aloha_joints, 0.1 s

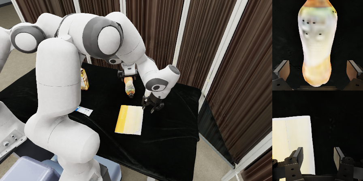R joints 2 22 -23 -130 33 133 -107, 455 -384 52, -10 32 -94, 23 -91 -33, 47. L joints -25 46 -16 -83 34 129 43, 616 -169 101, 24 14 -96, -56 83 -2, 85. Camera -143 -579 792, 66 31 -68, 42 -91 0
[-0.445, 0.795, -0.278, -1.450, 0.590, 2.249, 0.755, 1.00, 0.036, 0.386, -0.407, -2.267, 0.583, 2.314, -1.863, 0.55]

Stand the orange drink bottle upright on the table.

[-0.456, 0.809, -0.270, -1.427, 0.607, 2.230, 0.766, 1.00, 0.021, 0.368, -0.399, -2.275, 0.597, 2.278, -1.906, 0.55]
